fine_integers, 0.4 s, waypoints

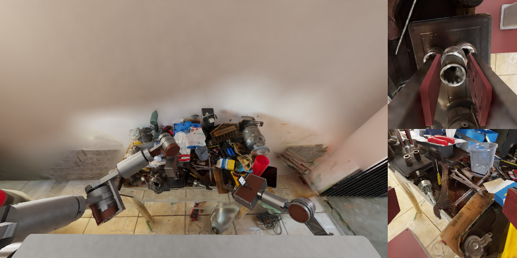R 394 -188 197, 63 63 -46, 71 -70 1, 84. L 488 118 119, -2 -9 -100, -100 6 2, 20. Base. Camera 61 0 881, 73 1 -68, 1 -100 -1
39358,-18751,19743,-22107,-9280,-13418,8400,48799,11844,11896,21025,-22267,762,2017,0,0,0

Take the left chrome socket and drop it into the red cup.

39361,-18753,19747,-22105,-9276,-13421,8400,51469,1267,15515,17745,-22093,3081,328,-1,0,-6
